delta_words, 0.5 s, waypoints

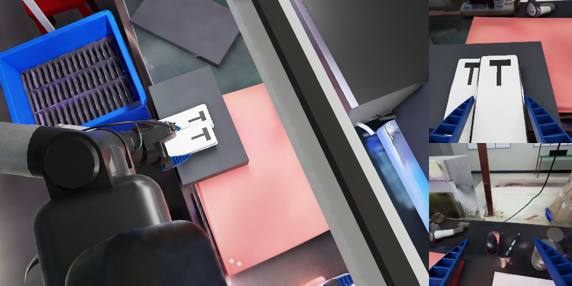R 353 913 -87, 83 29 47, 49 1 -87, 102. L -93 1014 306, 72 63 28, 37 -1 -93, 79. Camera 1158, 0 96 29, 100 0 0

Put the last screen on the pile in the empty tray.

L left 7 up 3 away 27 tipaway 1 tipright 1 close 19
